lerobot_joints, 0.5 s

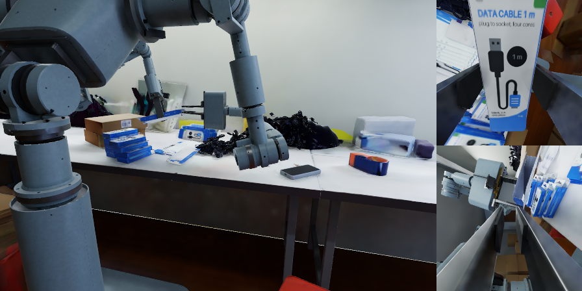R joints -45 76 -108 98 -78 71 3, 395 -106 236, 0 100 0, -1 0 -100, 17. L joints -15 93 -35 -82 -72 102 -1, 415 18 196, -24 -34 -91, -91 -26 33, 62. Camera -647 -542 382, 93 26 -26, 27 -96 0
{"right_j1.pos": -45.0, "right_j2.pos": 76.3, "right_j3.pos": -107.9, "right_j4.pos": 97.7, "right_j5.pos": -78.0, "right_j6.pos": 70.9, "right_j7.pos": 3.3, "right_grip.pos": 19, "left_j1.pos": -15.0, "left_j2.pos": 92.9, "left_j3.pos": -34.8, "left_j4.pos": -82.0, "left_j5.pos": -71.5, "left_j6.pos": 102.0, "left_j7.pos": -0.9, "left_grip.pos": 70}

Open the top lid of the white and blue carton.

{"right_j1.pos": -45.0, "right_j2.pos": 76.3, "right_j3.pos": -107.9, "right_j4.pos": 97.7, "right_j5.pos": -78.0, "right_j6.pos": 70.9, "right_j7.pos": 3.3, "right_grip.pos": 19, "left_j1.pos": -17.9, "left_j2.pos": 94.4, "left_j3.pos": -29.1, "left_j4.pos": -83.5, "left_j5.pos": -68.0, "left_j6.pos": 105.0, "left_j7.pos": 1.4, "left_grip.pos": 55}
